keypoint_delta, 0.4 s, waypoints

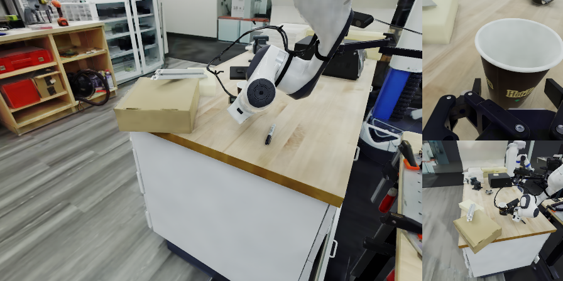R 141 392 854, 5 46 88, 100 0 -6, 87. Camera 437, 0 56 83, 100 0 0

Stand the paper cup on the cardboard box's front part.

R499509514495500501504501501
